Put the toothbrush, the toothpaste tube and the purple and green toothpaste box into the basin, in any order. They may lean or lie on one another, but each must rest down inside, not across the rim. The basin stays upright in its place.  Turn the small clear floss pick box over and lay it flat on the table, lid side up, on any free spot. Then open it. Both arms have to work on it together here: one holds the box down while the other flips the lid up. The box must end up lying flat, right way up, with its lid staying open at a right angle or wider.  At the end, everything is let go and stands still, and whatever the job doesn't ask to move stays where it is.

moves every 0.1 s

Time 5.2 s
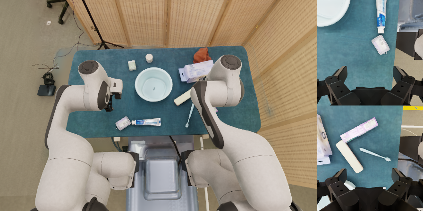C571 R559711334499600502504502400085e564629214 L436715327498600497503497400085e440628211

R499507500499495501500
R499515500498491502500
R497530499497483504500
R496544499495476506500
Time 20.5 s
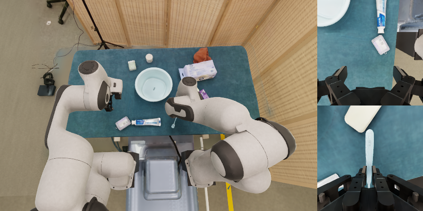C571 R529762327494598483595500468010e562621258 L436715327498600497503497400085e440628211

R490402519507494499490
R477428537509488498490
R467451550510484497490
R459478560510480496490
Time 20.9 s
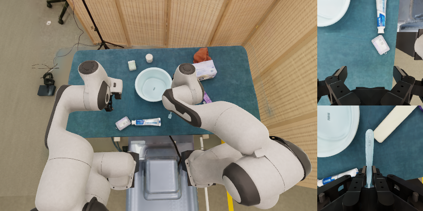C571 R519739339492600494598506481010e567620248 L436715327498600497503497400085e440628211

R456496567509478495490
R454510575510477495490
R453516580511476495490
R456517579511478495490
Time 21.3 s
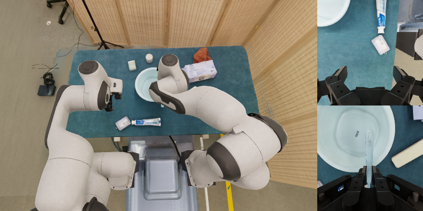C571 R503740358494600504600506505010e557622263 L436715327498600497503497400085e440628211

R458514576511479496490
R465509566510482496490
R471504558509485497490
R481500545507489497490
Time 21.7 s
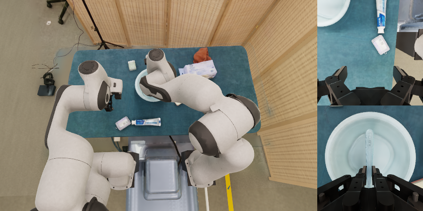C571 R489746375494599512597503523010e547627279 L436715327498600497503497400085e440628211

R488496536506491497490
R497494524505495497490
R502491515504497498490
R506490509503499498490
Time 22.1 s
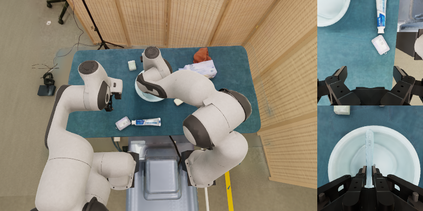C571 R485747381494599515596502529010e544630284 L436715327498600497503497400085e440628211

R508489506
R508489505
R509489505
R509490504
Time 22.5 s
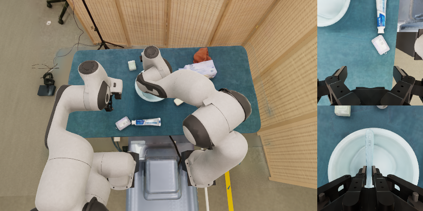C571 R485746382494599516595501530010e544630284 L436715327498600497503497400085e440628211

R508492502
R508494500
R505496498
R503498496
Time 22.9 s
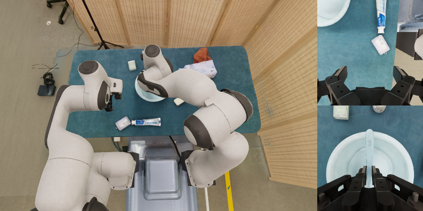C571 R487744384495598518595500530010e544629283 L436715327498600497503497400085e440628211

R502500495
R502501494
R502501495
R501501496
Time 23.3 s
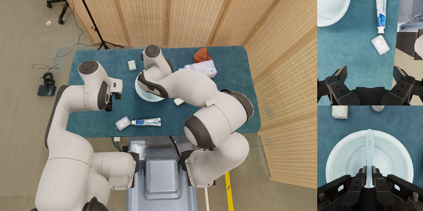C571 R487744383495598517596500529010e545629283 L436715327498600497503497400085e440628211

R500500498
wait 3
R499509500
R499518500
R498534501
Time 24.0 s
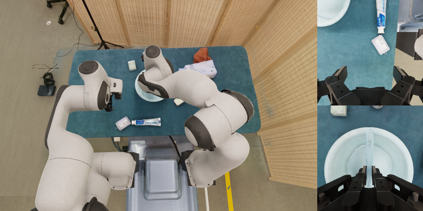C571 R488746382496599516596499529010e544629283 L436715327498600497503497400085e440628211

R497547504
R495556507
R494560509
R494555510
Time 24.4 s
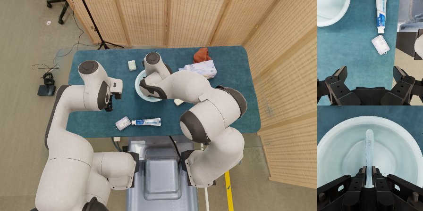C571 R489759380497599515596499529010e541633288 L436715327498600497503497400085e440628211

R494548510
R495536511
R495526511502500502490
R495517512502500502490
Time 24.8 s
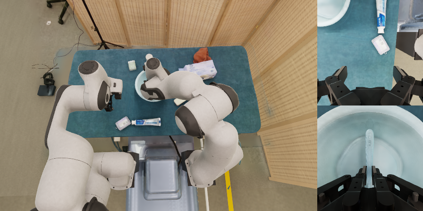C571 R489769380497599514596499529010e538636293 L436715327498600497503497400085e440628211

R495512512503500502490
R495509513503500502490
R495508513503500502490
R495507512503500502518
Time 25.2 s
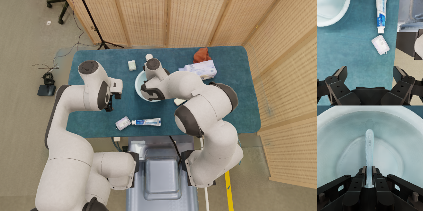C571 R489770380497599514596499529010e538637293 L436715327498600497503497400085e440628211

R496507512502500502518
R496507512502500502517
R496508512502500502507
R497496509
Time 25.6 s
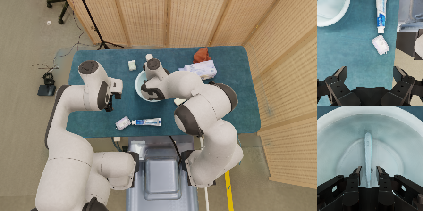C571 R488770381496599516596499529027e538637294 L436715327498600497503497400085e440628211

R498483504
R508467495500499500535
R519454485499498500535
R543450472497497499531 L507509497500500502500
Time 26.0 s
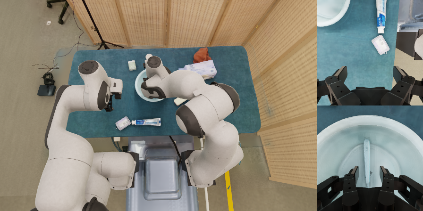C571 R489765383495598518596500528045e540635292 L436715327498600497503497400085e440628211

R563450460496495498521 L514519495500500503500
R579461450494494498512 L527537490501499507500
R586472444493494499500 L539552486501499509500
R587485440493494499500 L549565482501499511500
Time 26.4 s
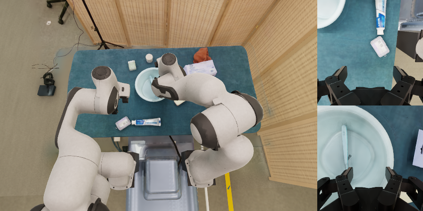C571 R511755377497599515595498532062e551627281 L442724325491600497503497400085e442628212

R586493440493493499500 L555572480501498511500
R584499441493493500500 L557575479501498512500
R582501442494493500500 L557575479501498512500
R580503444494494501500 L555573480501498511500
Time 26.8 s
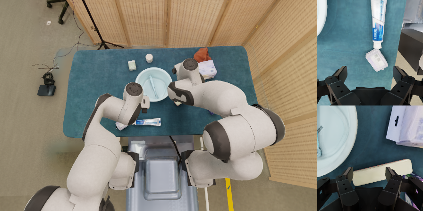C571 R538756365499600509593497537062e559623270 L458745319478597498504499400085e445625220

R579504445495494501500 L553570482500498510500
R577506447495493501500 L546562485500498508500
R576507448495493501500 L541555488499498507500
R573507451496493501500 L533542493499498505500
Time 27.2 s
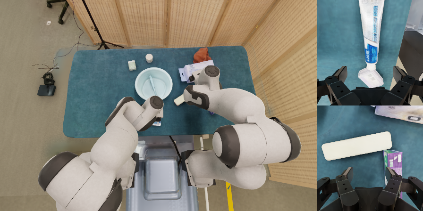C571 R563760354500600504591498541062e565621264 L470762313467594500504501400085e450622237

R569507454496493501500 L527532497499498503500
R559505459497493501500 L519520501
R549504465498494501500 L513512502
R534502472498495501500 L508506503
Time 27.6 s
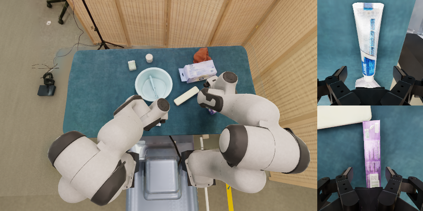C571 R584762345501600501590499544062e569621261 L475768312465594498505500400085e452621248

R523501478499495501500 L505504503
R510499484500496501500 L504503503
R502498488500496501500 L503502503
R497498490500497502500 L503502502
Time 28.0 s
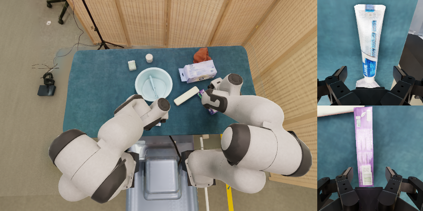C571 R589763342502600500589499545062e570621260 L475768313465594498505500400085e452621249

R496497491500497502500 L502502501
R496497491500497502500 L501502500
R496497491500497502500 L501501500
R496497491
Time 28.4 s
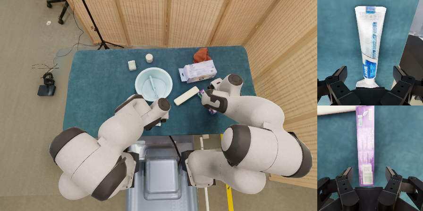C571 R589763341501600500588499547062e570621259 L476769313466594498506500400085e452621251

R497497493
R497498496
R498499498
hold
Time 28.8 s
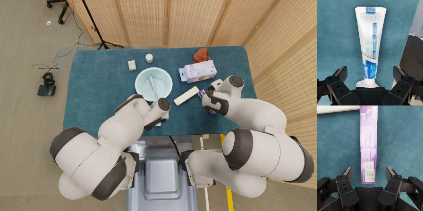C571 R588762340500600501588500548062e570621257 L476769313466594498506500400085e452621251

hold
hold
hold
hold
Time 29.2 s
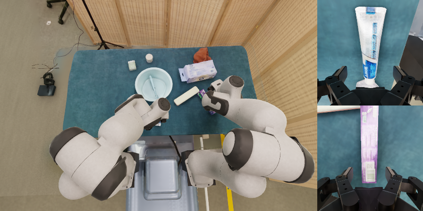C571 R588762340500600500588500548062e570621256 L476769313466594498506500400085e452621251

R500500502
R500500502
R500500502
R501500502
R501500502 L496508500500500500475
R501501502 L493516500500500500475
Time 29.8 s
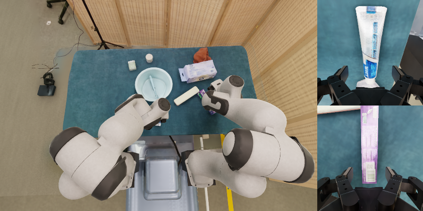C571 R588762340500600500588500548062e570621256 L476769314465594499505501400076e452621252

L491525499499500499479
L491533496498500499488
L492533495498500498500
L495532494497499498500
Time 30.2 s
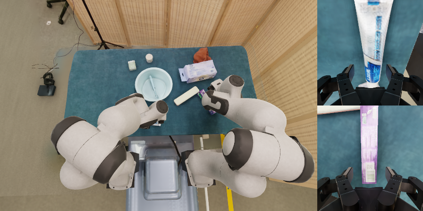C571 R588762340500600500588500548062e570621257 L472776314464593501503502400060e451622261

L497526494497498498500
L498520496497498498500
L499514499498498498500
L500510501
